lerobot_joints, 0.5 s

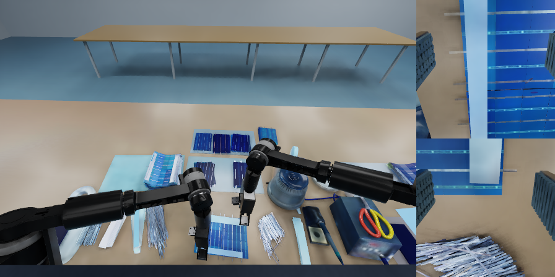R joints -24 75 -67 70 75 -30, 453 -147 77, 0 -1 -100, 99 -11 0, 64. L joints 31 94 -66 122 -78 25, 351 10 63, 5 -1 -100, 99 -12 5, 71. Torso joints 351. Base. Camera 107 -2 839, 74 0 -68, 0 -100 0
{"right_j1.pos": -24.4, "right_j2.pos": 74.7, "right_j3.pos": -66.6, "right_j4.pos": 70.4, "right_j5.pos": 75.4, "right_j6.pos": -29.6, "right_grip.pos": 75, "left_j1.pos": 30.7, "left_j2.pos": 93.8, "left_j3.pos": -65.7, "left_j4.pos": 121.6, "left_j5.pos": -78.0, "left_j6.pos": 24.5, "left_grip.pos": 84, "t1.pos": 350.9, "forward.pos": 0.0, "left.pos": 0.0, "turn_left.pos": 0.0}

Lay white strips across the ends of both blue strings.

{"right_j1.pos": -24.4, "right_j2.pos": 74.7, "right_j3.pos": -66.6, "right_j4.pos": 70.4, "right_j5.pos": 75.4, "right_j6.pos": -29.6, "right_grip.pos": 78, "left_j1.pos": 29.1, "left_j2.pos": 92.6, "left_j3.pos": -67.7, "left_j4.pos": 120.2, "left_j5.pos": -78.9, "left_j6.pos": 24.0, "left_grip.pos": 83, "t1.pos": 350.9, "forward.pos": 0.0, "left.pos": 0.0, "turn_left.pos": 0.0}
